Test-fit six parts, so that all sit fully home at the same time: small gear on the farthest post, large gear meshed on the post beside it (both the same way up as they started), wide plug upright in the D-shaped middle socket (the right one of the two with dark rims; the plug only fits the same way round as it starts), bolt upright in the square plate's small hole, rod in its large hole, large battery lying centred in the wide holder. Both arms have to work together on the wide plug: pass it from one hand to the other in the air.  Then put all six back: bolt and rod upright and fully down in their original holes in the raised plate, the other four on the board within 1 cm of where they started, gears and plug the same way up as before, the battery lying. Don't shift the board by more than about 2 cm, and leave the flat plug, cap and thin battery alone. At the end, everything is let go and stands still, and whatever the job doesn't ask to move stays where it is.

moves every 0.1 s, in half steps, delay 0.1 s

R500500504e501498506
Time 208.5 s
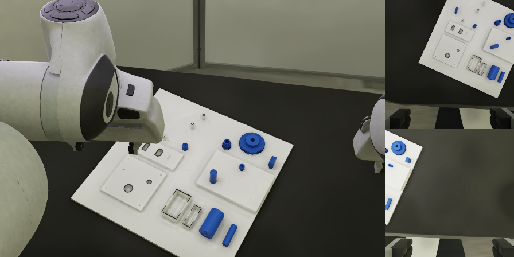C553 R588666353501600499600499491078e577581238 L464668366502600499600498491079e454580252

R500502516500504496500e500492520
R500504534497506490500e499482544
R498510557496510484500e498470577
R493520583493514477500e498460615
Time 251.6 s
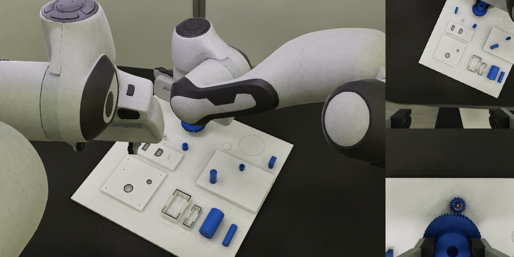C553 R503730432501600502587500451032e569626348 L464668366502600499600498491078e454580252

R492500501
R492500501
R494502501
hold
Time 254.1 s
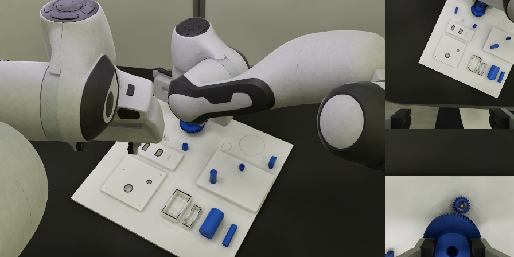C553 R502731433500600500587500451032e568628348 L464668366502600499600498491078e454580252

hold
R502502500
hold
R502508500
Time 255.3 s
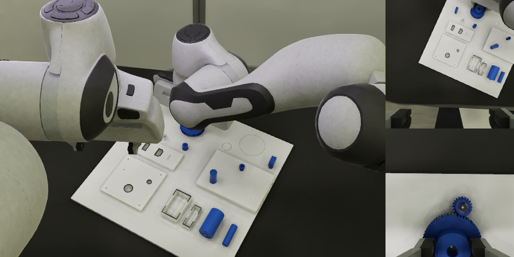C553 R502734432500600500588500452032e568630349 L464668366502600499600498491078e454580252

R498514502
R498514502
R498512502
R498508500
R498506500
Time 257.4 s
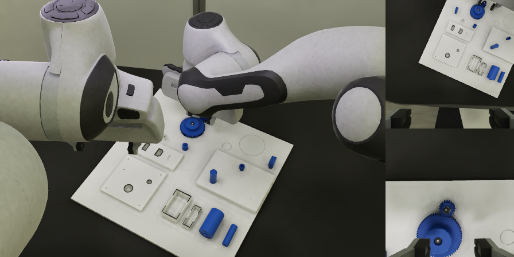C553 R508729431497600494587500450043e574626348 L464668366502600499600498491078e454580252

R598488421471492515507
R592486420473492515505
R590484420474492517500
R590482420474492517500
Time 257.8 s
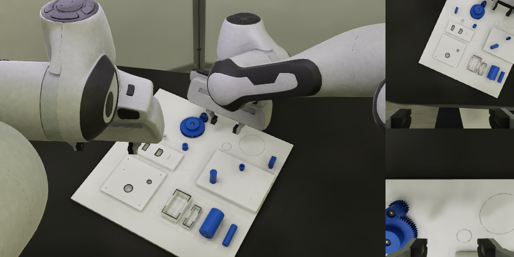C553 R522729424490598480587499451048e586622347 L464668366502600499600498491078e454580252

R590482422474492517500
R586484424475494515506
R577484429477494515506
R564486437481494512500
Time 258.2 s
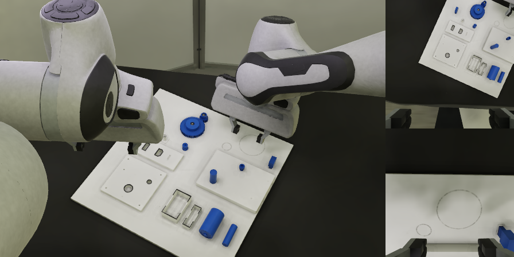C553 R535729417484593468588498452051e596620344 L464668366502600499600498491078e454580252

R550484442485494512500
R539484450489494509500
R531484454489496509500
R526484459491496507500
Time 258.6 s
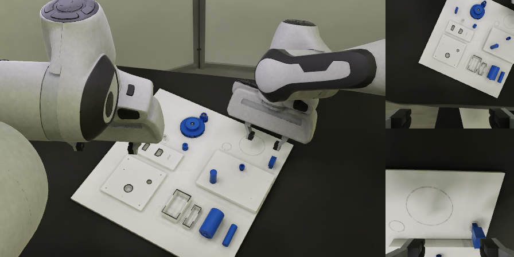C553 R543729412481590461588499453053e601619342 L464668366502600499600498491078e454580252

R524486463493496507500
R522486465493496507500
R522486465493496507500
R522486465493496507500
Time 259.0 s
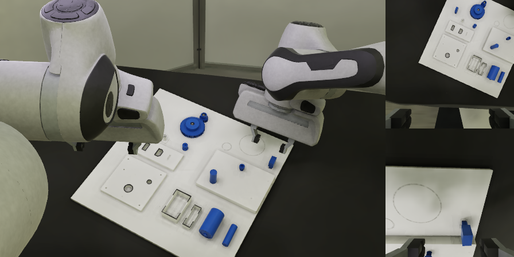C553 R546729410480588458589498454053e603618342 L464668366502600499600498491078e454580252

R521486468495496507500
R515486470497498506500
R509486473497498506500
R505486473
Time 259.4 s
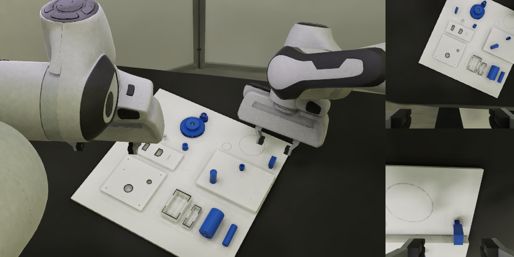C553 R548729409479587456589499454053e605618341 L464668366502600499600498491078e454580252

R503486475
R503488475
R506488477
R506488479
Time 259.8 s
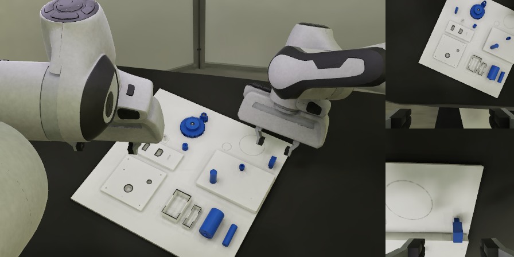C553 R548728408478587455589499454053e605618341 L464668366502600499600498491078e454580252

R506492485
R503494492
hold
hold
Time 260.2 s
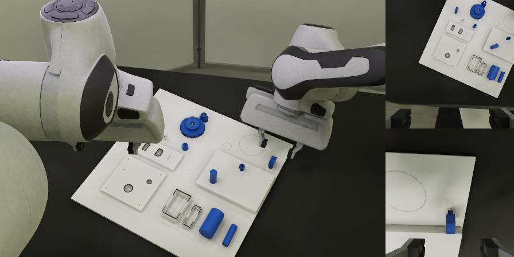C553 R549726405477586454589500455053e606616339 L464668366502600499600498491078e454580252

R496504504
R497506506
R497506506
R497506506
R497506506
R499506506
R498506504
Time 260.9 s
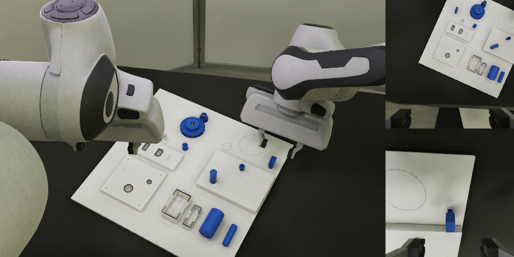C553 R549726405477586455589500455053e606615339 L464668366502600499600498491078e454580252

R498504504
R498504502
R498504502
R498504502
R500504502
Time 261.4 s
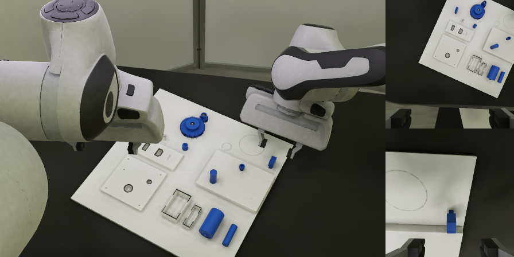C553 R549727405477586455589500455053e606615339 L464668366502600499600498491078e454580252

R500502504
hold
hold
hold
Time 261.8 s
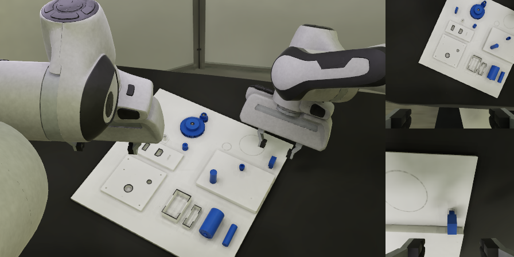C553 R549727405477586455589501455053e606616339 L464668366502600499600498491078e454580252

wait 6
L498500502e502500502
L491504507501500506500e505496510
L480508516501498512500e512492519
L463514528502498522500e520486534
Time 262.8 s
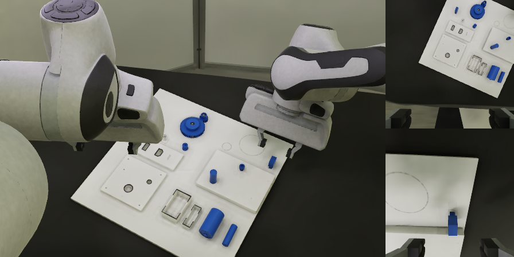C553 R549727406477586455589500455053e606616339 L464668366501600499600499491078e455580253

L450522542503496530500e528480551
L442528555504496536500e534476571
L437532567504498540500e536472589
L434536578505502544500e536472605
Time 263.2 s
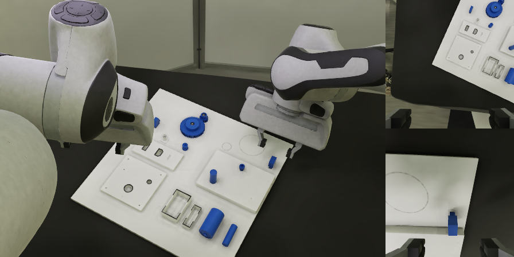C553 R549727406477586455589500455053e606616339 L456671369488599500599512492078e457578257

L435542586505506544500e531472621
L440552593505510542500e525476634
L446562598504514538500e514480645
L455574601506518534500e503486655
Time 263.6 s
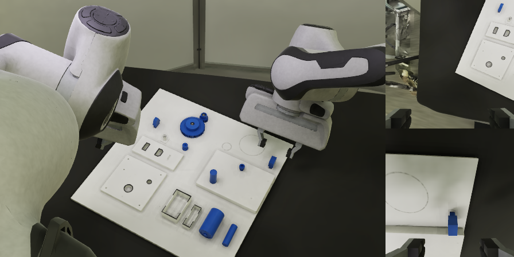C553 R549727406477586455589500455053e606616339 L446676378466594504593535490078e462575270

L467586602505524526500e489494660
L483598600506528517500e473504662
L498610597505532508500e457512662
L514618591506534499500e443522659
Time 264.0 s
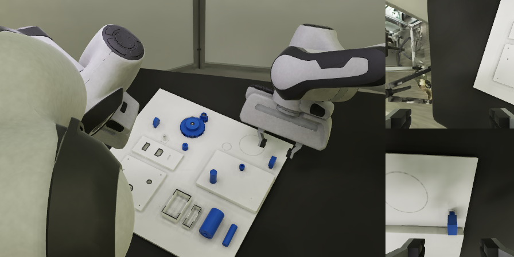C553 R549727405477586455589500455053e606616339 L440687390452587511585549479078e461574288

L531624583507536489500e430532654
L544626574506536479500e417542646
L559624564507536469500e404550635
L573614557510536461500e388558621
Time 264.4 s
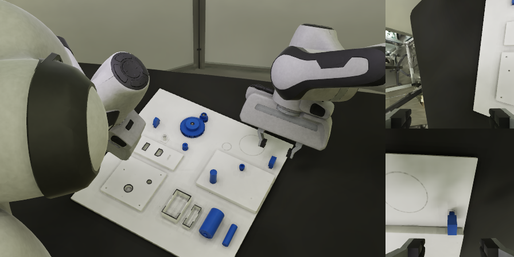C553 R549727406477586455589500455053e606616339 L443703398456587522580549465078e454577307

L584602549511534453500e379566606
L593586540510532447500e373572592
L596570534512528442500e371576576
L596550530512526442500e372580562
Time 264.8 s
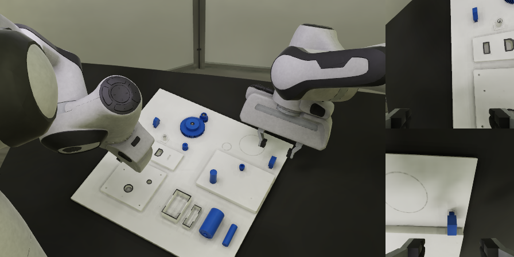C553 R549727406477586455589500455053e606616339 L454716402478592532580535452078e440584320

L591534526514524440500e372582548
L585516523514522442500e377582535
L577504520514518444500e384582525
L566492519513516448500e393578516
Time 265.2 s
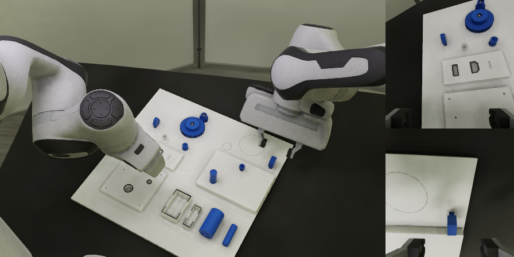C553 R549727406477586455589500455053e606616339 L465721404505592538580519443078e425593326

L558486518513514452500e402574509
L548480517511512457500e414568503
L540480514510508463500e428560502
L532480513509506469500e442552500
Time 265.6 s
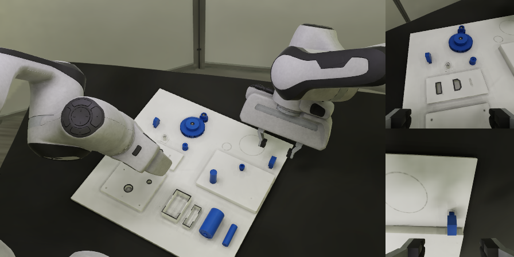C553 R549727406477586455589500455053e606616339 L472720404525587542578507438078e414600326

L523484512507504475500e456540501
L517488510506504483500e468530501
L513490511505502487500
L511492509503502490500
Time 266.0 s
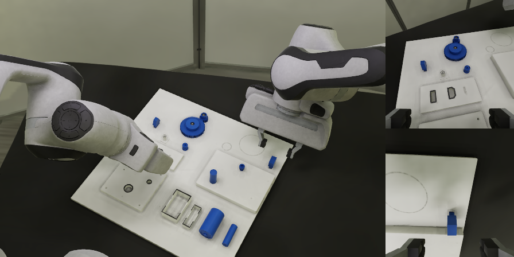C553 R549727406477586455589500455053e606616339 L474719405533584543577502436078e409604326

L511492507503500492500
L509492507503500492500
L507494505501500494500
L504496504
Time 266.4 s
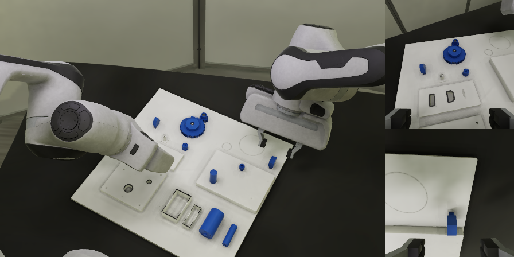C553 R549727406477586455589500455053e606616339 L475718405535583544577501436078e408605326

hold
hold
hold
hold
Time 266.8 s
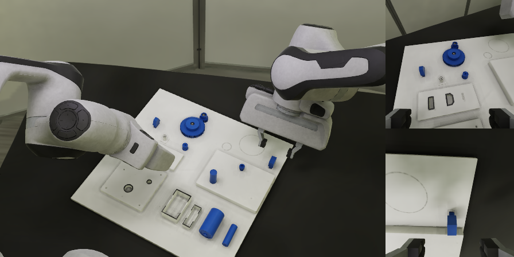C553 R549727406477586455589500455053e606616339 L476717406537582544577500436078e407606326

hold
R500516500500500500478
R500530500500500500478
R500532500500500500488
R500538500500500500508
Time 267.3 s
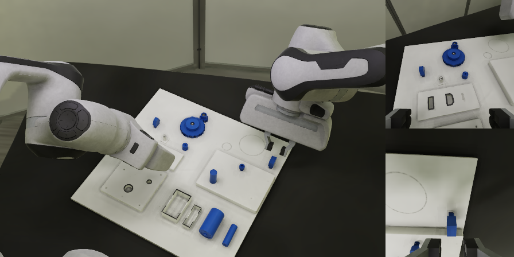C553 R549728405478586455589500455026e606616340 L476717406537582544577500436078e407606326

R500540504
R499538508
R497532510
R495532513
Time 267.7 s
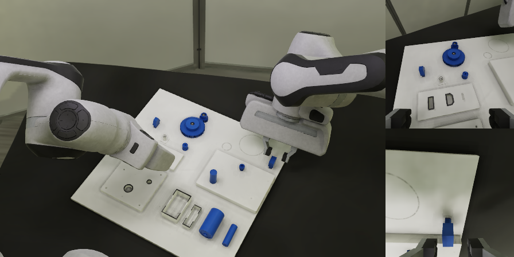C553 R549732404478586453590499456029e606619341 L476717406537582544577500436078e407606326

R495532513
R497532512506502499500
R497534512506502499500
R497528510506502501500
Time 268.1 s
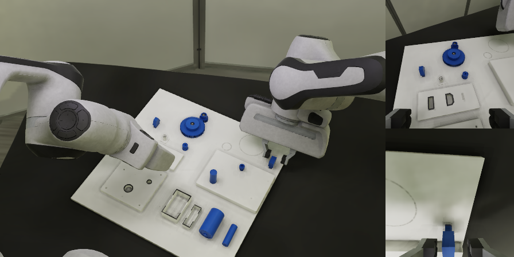C553 R549734404479586453590498456029e606620342 L476717406537582544577500436078e407606326

R497522510
R497516510
R497514512
R499514512
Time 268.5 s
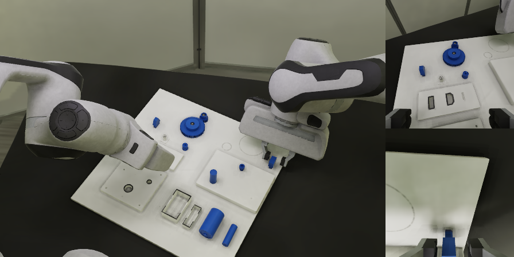C553 R549736404478586453590499456029e606621342 L476718406537582544577500436078e407606326

R499512508
R498510504
R498504502
hold
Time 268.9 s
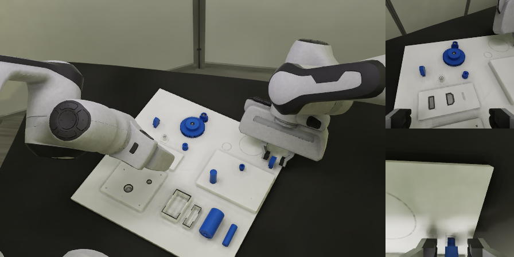C553 R549737405478587455589500455029e606622342 L476717406537582544577500436078e407606326

hold
hold
hold
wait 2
R500498498498500500470
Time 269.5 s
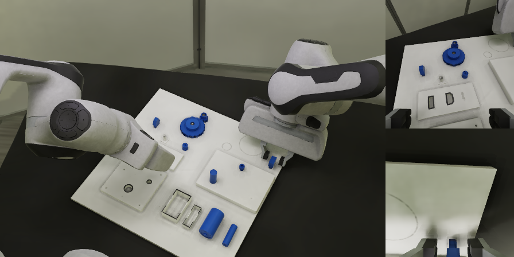C553 R549737406478587455589500455029e606622343 L476717406536582544577500436078e408606326

R500498498498500500470
R500498498498500500485
R500500498498500500489
R500500498498500500489
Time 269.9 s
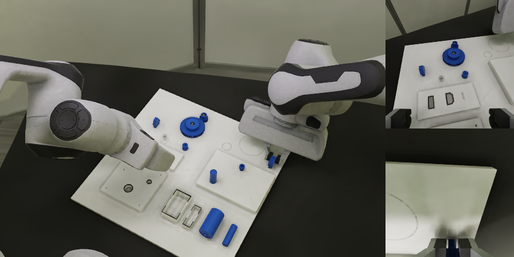C553 R549737406478587456589500455011e605622343 L476717406536582544577500436078e408606326

R500500498498500500489
R500480498
R500460498
R488436499
R474414501498502500490
R448422502500506500490
R428442502500510498490
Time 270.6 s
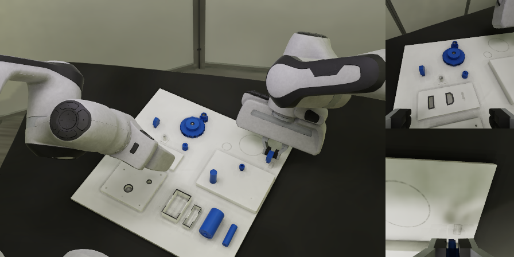C553 R546732407477587456590501455011e604620342 L476717406536582544577500436078e408606326

R413464499498512496490
R431482497496510496490
R426490502498512498490
R420494509498514498490
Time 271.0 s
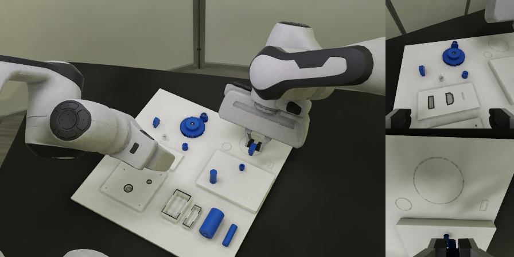C553 R535726407476587456588501453011e600618342 L476717406536582544577500436078e408606326

R411498514498516500490
R425500514498514500490
R419502515500514502490
R415504517500516502490
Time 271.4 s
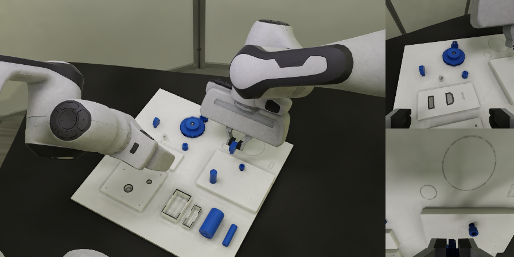C553 R524725408476587457587499451011e594619344 L476717406536582544577500436078e408606326

R405502518500518502490
R423502516498514502490
R419502517498514502490
R416502519500516502490
